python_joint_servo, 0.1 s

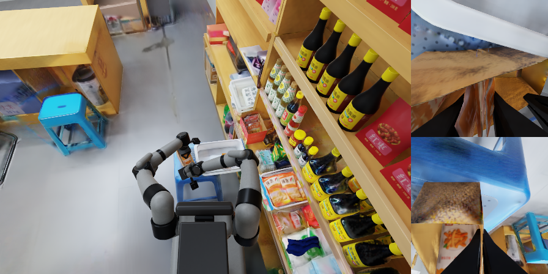R joints -75 4 -105 -88 -60 -4 -42, 385 128 68, 43 22 -88, -46 89 0, 2. L joints -54 27 -59 -82 -3 67 -72, 478 135 94, -16 -8 -98, -87 -45 18, 25. Camera -197 -15 1306, 56 2 -83, 0 -100 -2
right.servo_j([-1.313, 0.077, -1.830, -1.537, -1.048, -0.076, -0.730])
right.gripper.move(0.002)
left.servo_j([-0.938, 0.463, -1.026, -1.430, -0.054, 1.175, -1.248])
left.gripper.move(0.025)

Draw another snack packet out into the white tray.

right.gripper.move(0.000)
left.servo_j([-0.950, 0.461, -1.021, -1.453, -0.051, 1.244, -1.217])
left.gripper.move(0.020)
